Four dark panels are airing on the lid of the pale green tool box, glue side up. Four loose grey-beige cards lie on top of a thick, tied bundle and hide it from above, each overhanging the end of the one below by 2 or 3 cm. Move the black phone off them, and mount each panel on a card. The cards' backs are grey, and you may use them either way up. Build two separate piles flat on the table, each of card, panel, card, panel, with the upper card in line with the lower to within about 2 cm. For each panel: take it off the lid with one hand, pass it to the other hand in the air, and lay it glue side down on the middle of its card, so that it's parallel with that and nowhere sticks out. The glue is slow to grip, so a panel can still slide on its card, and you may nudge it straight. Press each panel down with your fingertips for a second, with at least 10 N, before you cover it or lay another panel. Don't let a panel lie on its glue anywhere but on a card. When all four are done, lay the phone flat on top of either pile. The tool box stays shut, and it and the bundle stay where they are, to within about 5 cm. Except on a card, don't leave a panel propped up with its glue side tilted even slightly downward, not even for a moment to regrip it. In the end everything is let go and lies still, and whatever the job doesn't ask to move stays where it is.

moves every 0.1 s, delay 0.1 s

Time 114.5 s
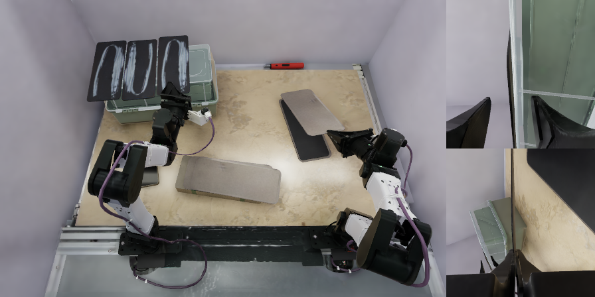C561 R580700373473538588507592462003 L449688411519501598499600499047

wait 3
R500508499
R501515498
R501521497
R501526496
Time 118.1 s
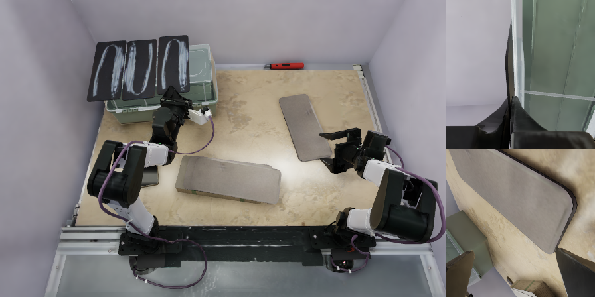C561 R580726372475565571512575435092 L449686412519501598501600498002

R504494478494501498500 L529445491505506449499
R503485477496500499500 L541448489505509437499
R497470489504499501500 L551457488501514428499
R491457502511497503500 L554462487498516424499
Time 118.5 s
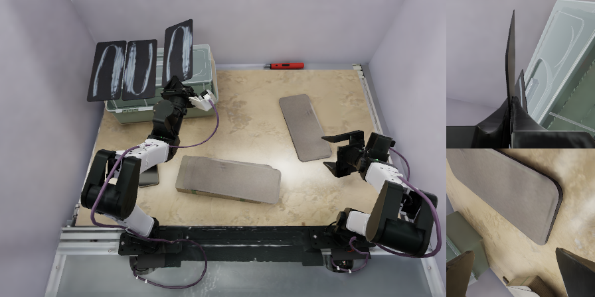C561 R581723367477567570513574434092 L457673410521490597542591501002

R482439519522494504500 L554465485493517421499
R477424530530492506500 L554466484490518420499
R472416535534491507500 L555471483485519420499
R470412537535491508500 L556480483481520421499
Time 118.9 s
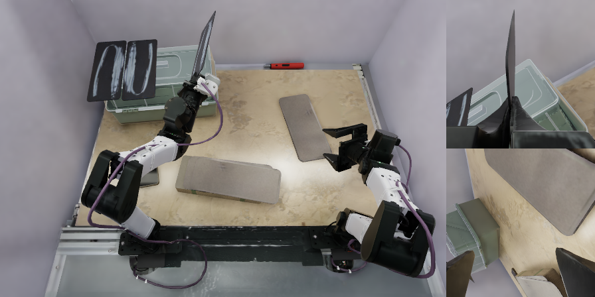C561 R578710371472552580515585450092 L474666408525481595589542485002

R470412536534493509500 L558491482475520423499
R470412535532494510500 L560499481471520425499
R470420535528496511500 L561506482467519427499
R471428535524497511500 L562513483464519428499
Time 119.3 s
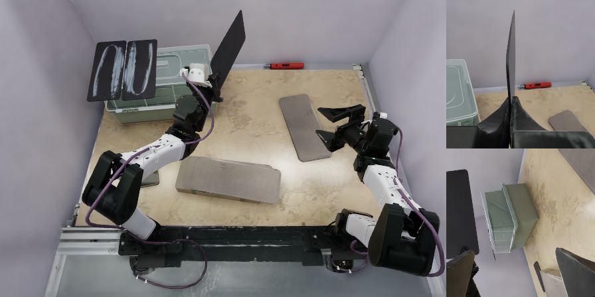C561 R570692379462528588513596475092 L488663404529481594592479468002

R471441535519499510500 L561519483462518432499
R473451536516500510500 L561522482461517435499
R475462535511502508500 L555518481465514443499
R476471535508503507500 L551513481470512450499
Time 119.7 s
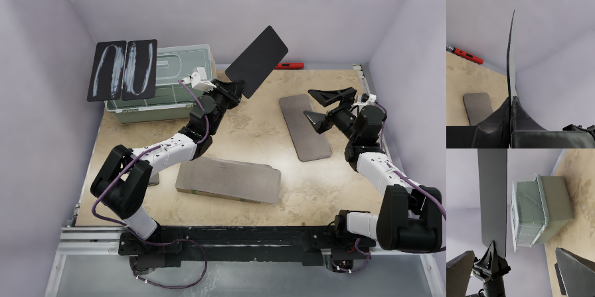C561 R558678389453508588505600494092 L508669399538495592547415476002

R479476532506503505500 L541509482476509460499
R481479530505503504500 L534505484480507467499
R489482522504504503500 L521499489487505477499
R495483514504504503500 L512495494493502486499
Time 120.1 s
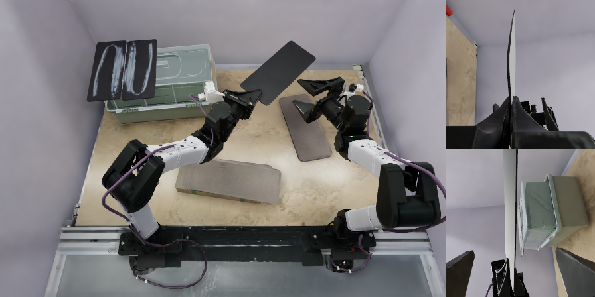C561 R551676398452504587502600496092 L520674394545502589511401497002

R499483508504504502500 L506493496497501492499
R500484507503503502500 L505494497499501496499
R499485506503503502500 L505495497
R499486506502503502500 L505496497
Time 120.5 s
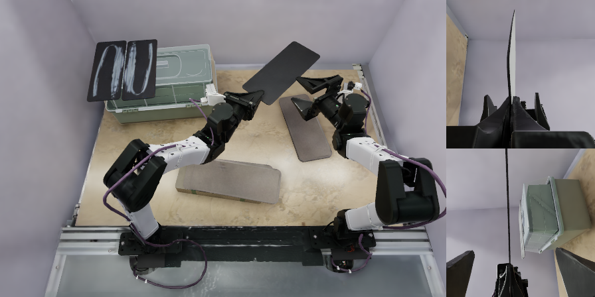C561 R551675399453503588502600497092 L521673393546502589502400501002

R499487505502502502500 L505496497
R499492503 L504499497
R500497501 L503500498
hold
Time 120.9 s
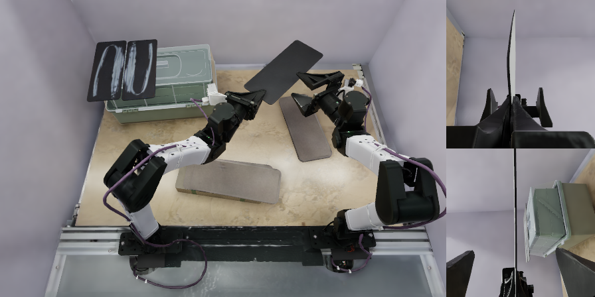C561 R550672400454501589501600500092 L522672393547501588501400501002

hold
hold
R495500505500500500460
R490499511500500500460
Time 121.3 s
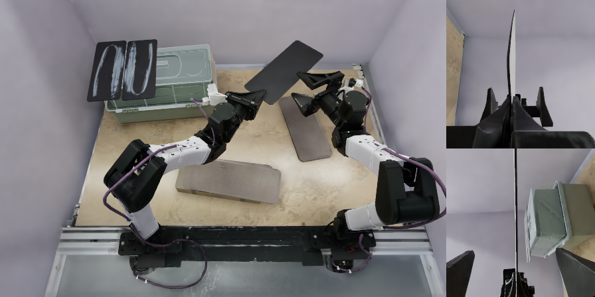C561 R550672401455501589500600499087 L522672393547502588501400501002

R489499513500500500460
R491501512500501500460
R497502507500501500460
R500501504500501500465
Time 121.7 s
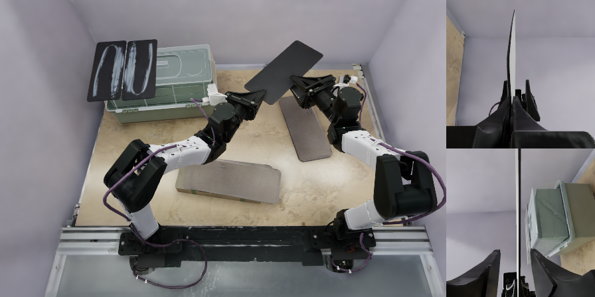C561 R547672404454501589500600499025 L522672393547502588501400501002

R501499503500501500485
R501499502501501500495
R501499502 L500503499
L500503499
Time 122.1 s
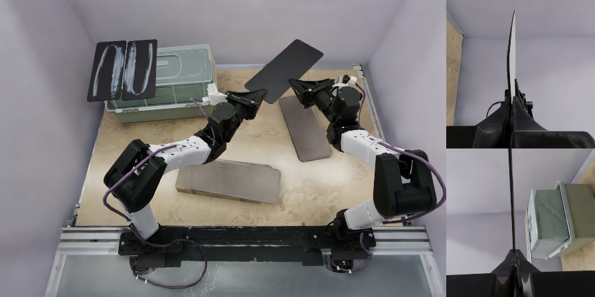C561 R547672404454501589500600499002 L522671393546501589501400501002

L500503499
R501500502 L500503499
R501500501 L500503499
L500503499
L500503499
L500503499
L500503499
L500503499
L500503499
L499503499500500500540
L499503500500500500540
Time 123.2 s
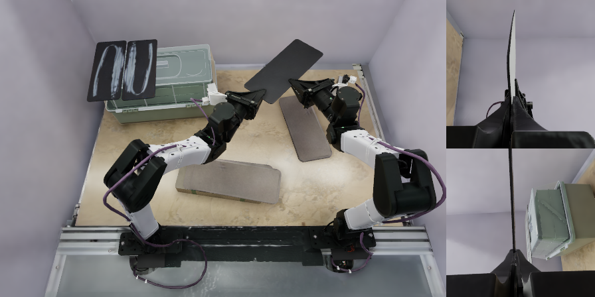C561 R547672404455501589500600499002 L522671393546501589501400501004

L499503500500500500540
R498501498 L499503500499500500510
R497501498499497500499 L499503500499500500505
R497502498499497500499
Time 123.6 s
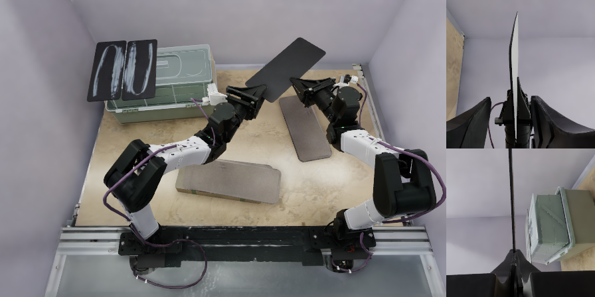C561 R548671405457500590500600501002 L522672393546501589502400501047

R498501498
R498501498
R499501498
hold
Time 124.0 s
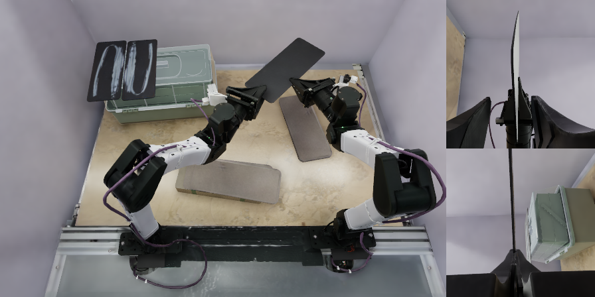C561 R547672405456500590500600500002 L522672393546502589502400501047

L493499488500500500500
L487499476501500501500
L479500466507502511500
L474488460515504518500
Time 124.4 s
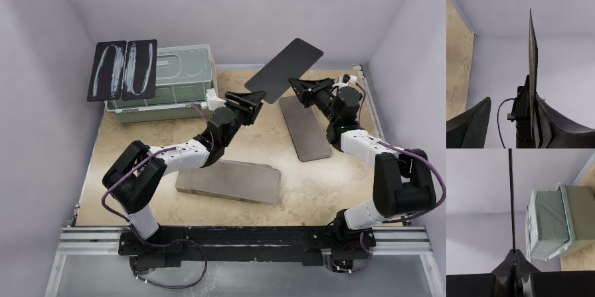C561 R546672404454500589501600500002 L520677389547506588505400504047

R504508503496499493499 L465489467525505534500
R508518505493498485499 L459494475533506546500
R514532504489493475499 L450502488538505557500
R519545501486489468499 L440508499541502563500
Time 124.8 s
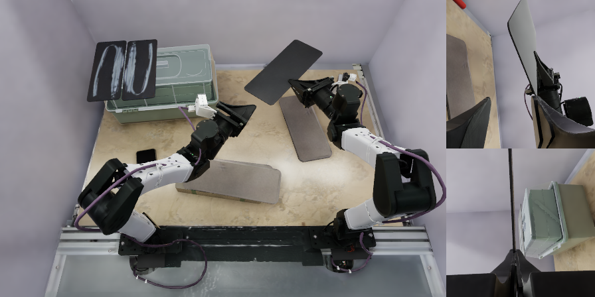C561 R547673405453506588507600497002 L510677379550503587533407484047

R523553496483484466499 L434512508542498568500
R525558492481481466499 L432512511542496571500
R527559486479477470499 L430509514541495572500
R528557481479475474499 L427505517540494573500
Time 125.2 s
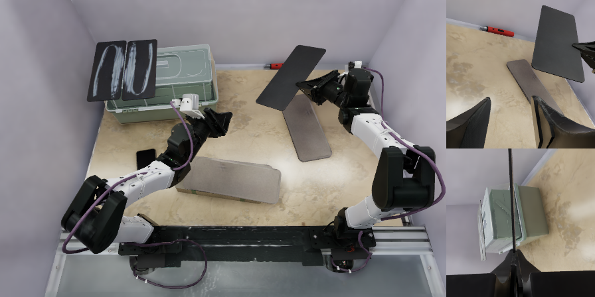C561 R556682408450530581537592489002 L489684381546503589579454461047

R527553476480472480499 L424498518539493574500
R526550471480470485499 L423492517538492574500
R523545468482468491499 L423487515536492575500
R522539466483467495499 L423483514534492576500
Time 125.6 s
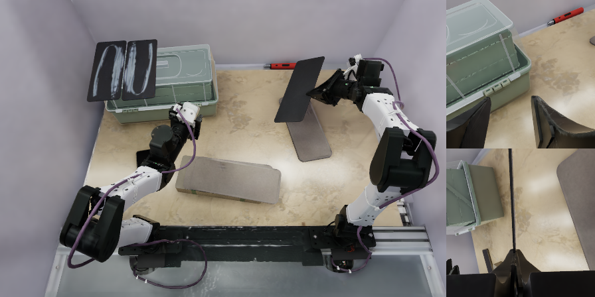C561 R566694408444553564558580484002 L465689387536504593589527465047

R518533466487466501499 L424480511531493575500
R515528467489466505499 L426479508528494574500
R510524470493468509499 L433483504522495567500
R506520474496470512499 L440488501517495559500
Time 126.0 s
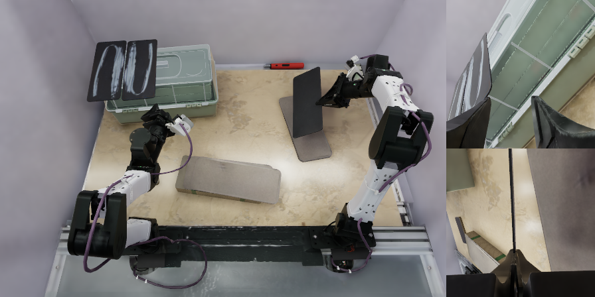C561 R575705406433562541566575493002 L438689391523503597552584485047

R501517478498476513499 L453492499512497548500
R498515483499482513499 L462493498510499539500
R494515484498487512499 L480490499508501526500
R493514486498491511499 L493489499507503516500
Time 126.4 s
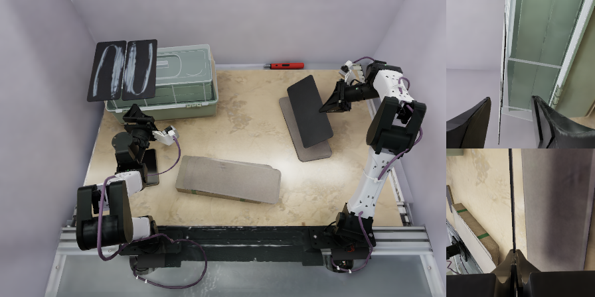C561 R579713404423559525562578507002 L421690391515504599510599494047

R493515488498495509499 L502488500505504509500
R493516489497497508499 L502490499504503505500
R494511489497499508499 L500492499503501503500
R494508489496499508499 L499493499503501502500
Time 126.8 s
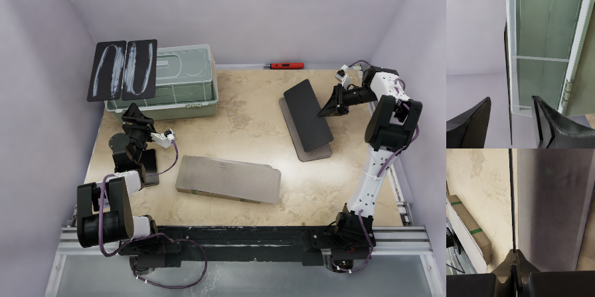C561 R579718403421557521560579512002 L421689391518503598501600497047

R494505489495500508499 L498493499
R494502489495500508499 L498494500
R494501489495500508499 L500496500
R494501489495500508499 L501498500
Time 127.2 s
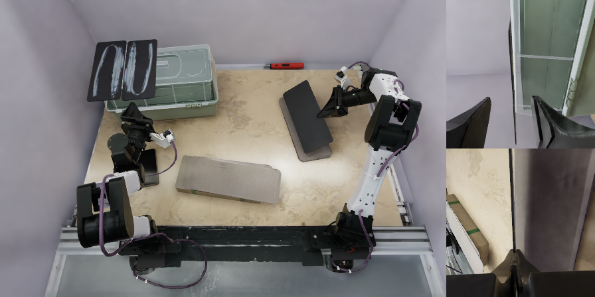C561 R578720403420557521560579513002 L420688391518501598499600499047

R495501490495500507499
R496501492496500505499
R496499494497500503499
R497498496
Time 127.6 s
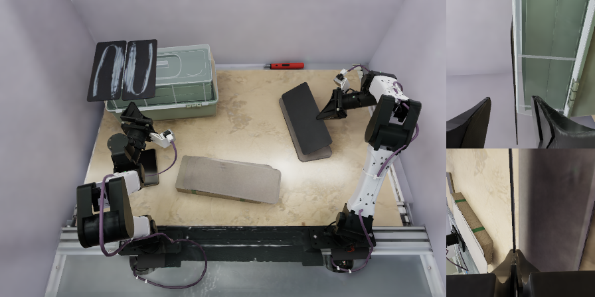C561 R577720402417553520555583511002 L420687391519501598499600500047

R499498498
R500498500
R500498500
R500498501
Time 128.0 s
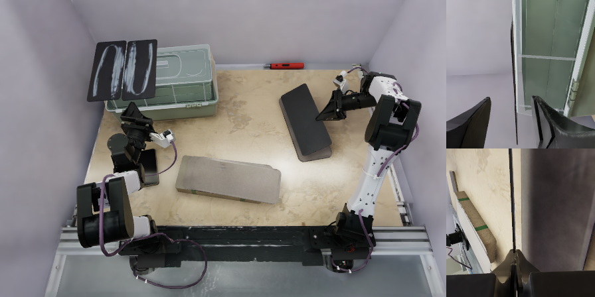C561 R577720401416552519554584510002 L420687391519501598499600500047

R500498501
R500498501
hold
R500498501
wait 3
R501501501
R503504501
R503506500
R503509500
R503511500500500500499
R503513500
R503512500
R503512500
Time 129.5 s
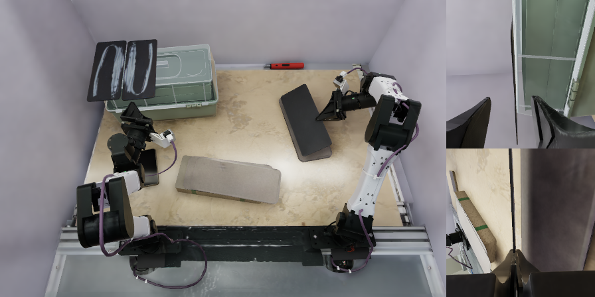C561 R577721400416552519554584510002 L420687391519501598499600500047

R503512500
R503511499
R502511499
R503511499
R502511499
R502509500
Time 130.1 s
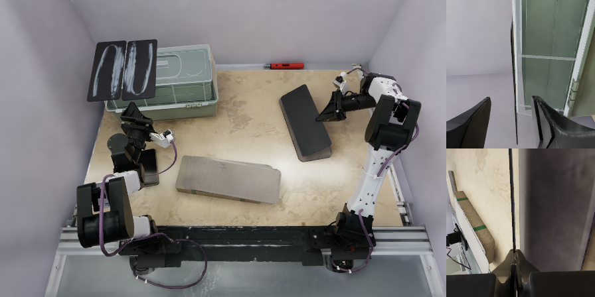C561 R577721400416552519554584510002 L420687391519501598499600500047

R501505500
hold
hold
R500498500
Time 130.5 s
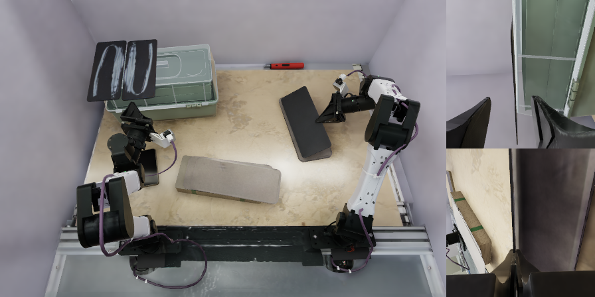C561 R578724400416552519554584510002 L420687391519501598499600500047

R500498500
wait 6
R504499501500500500540
R508500502500500500540
R514502503500500500540
R518505504500500500521
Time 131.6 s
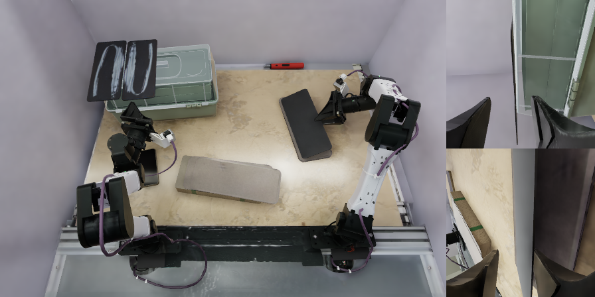C561 R579724401416551519554584510041 L420687391519501598499600500047

R522507504499500500517
R523506502498500500509
R522499500498499497500
R520492498497497493500
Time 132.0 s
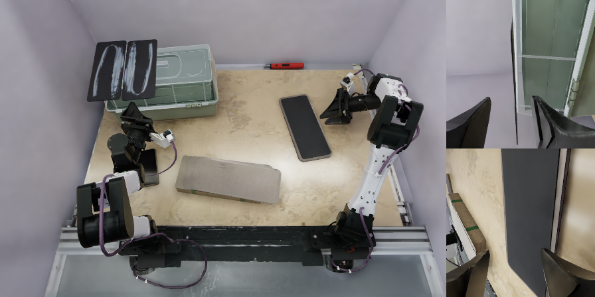C561 R585725403417551521554584511059 L420687391519501598499600500047

R514490495496496480500
R510491494494495469500
R495497484491498456500
R481493481491500446500
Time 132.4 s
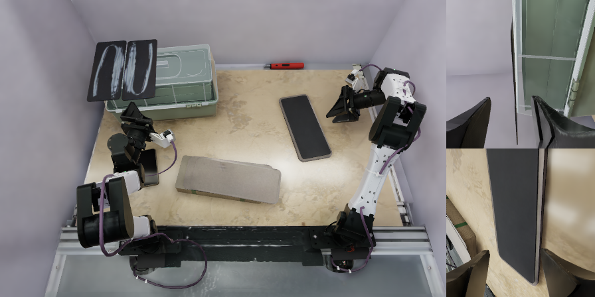C561 R591724402425563518565575510059 L420687391519501598499600500047

R468497475494502442500
R468503478500503441500
R479515481504505448500
R491521485507506455500
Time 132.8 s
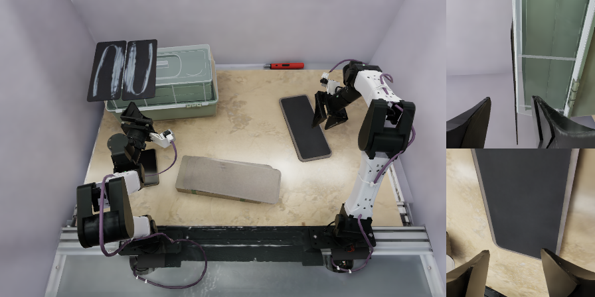C561 R576723390462592506592537512059 L420687391519501598499600500047

R503521497510506465500
R509517504511506473500
R512514512512506481500
R510515515511505487500
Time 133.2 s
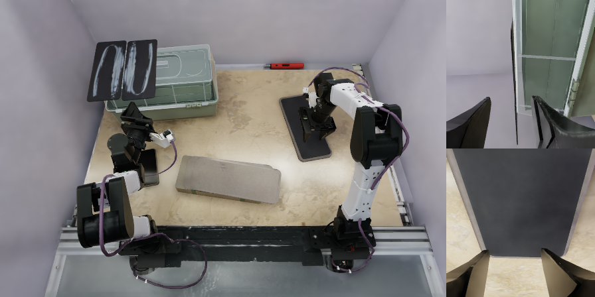C561 R573731384491599506599508514059 L420687391519501598499600500047

R507516514509504491500
R504517513508503494500
R503517508505502495500
R502518502501502495500
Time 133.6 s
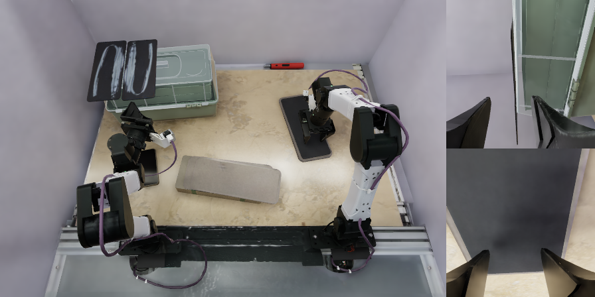C561 R574736385496599511599503512059 L420687391519501598499600500047

R500514504502502496500
R498511508503502497500
R498510507503502498500
R498510507503501497500
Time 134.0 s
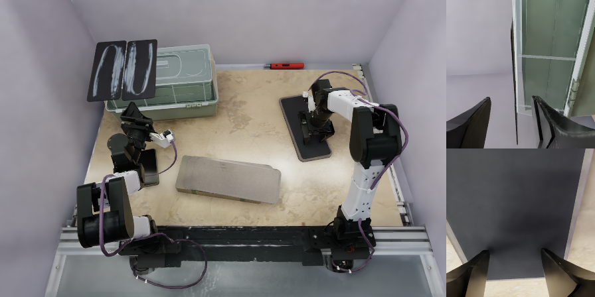C561 R574738385496599512599503512059 L420687391519501598499600500047

R499510507503501497500
R499509507503501497500
R499509507503501497500
R499509507503501497500
R499509507503501497500
R499509507502501498500
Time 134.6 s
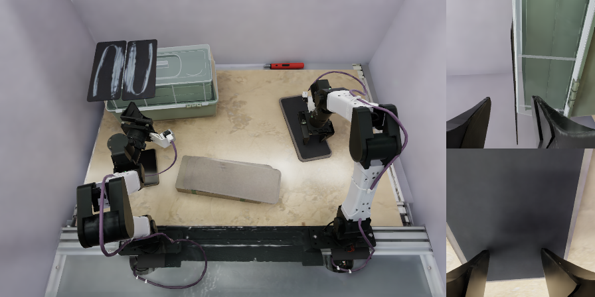C561 R574738385497599512599502511059 L420687391519501598499600500047

R499508507
R499508507
R499508507
R499508507
R499508507
R499508507
R499508507
R499508507
R501521491495501499500
R503534476488501498500
R503533476488501498500
R503532477488501498500
R503532477488501498500
R502532477488501498500
R502532477488501498500
R503532477488501498500
R503532477488501498500
R503532477488501498500
R503532477488501498500
R502532477488501498500
R503532477488501498500
R503532477488501498500
R501504491495501499500
R499475505501501500500
R493459503504502507500
R487443501506503514500
R476439489509507529500
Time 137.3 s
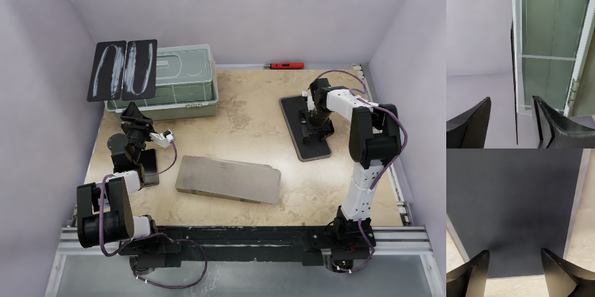C561 R573736386496599512599503511059 L420687391519501598499600500047

R468437477510509541500
R461450455505512551500
R453466439498511558500
R444476433493507561500
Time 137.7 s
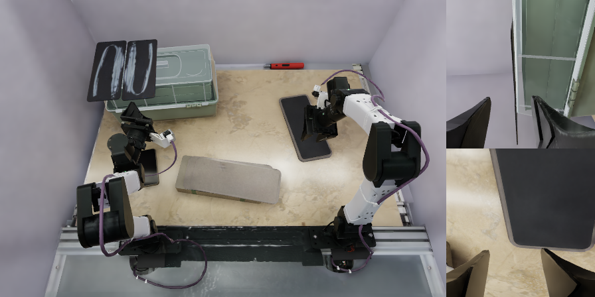C561 R566723377465591521593536503059 L420687391519501598499600500047

R439476434492504562500
R445473442494501556500
R453471447495499551500
R465471459498498541500
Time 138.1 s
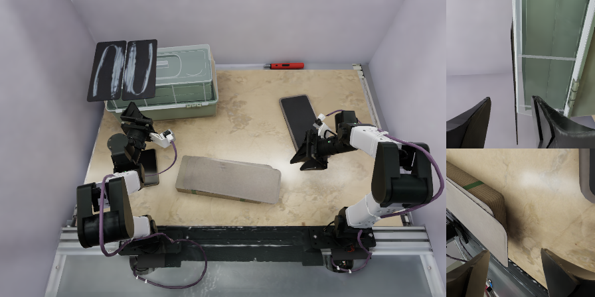C561 R551723353425564514563577489059 L420687391519501598499600500047

R474474466498498535500
R484476482501498524500
R490478494503499516500
R495480502504499510500
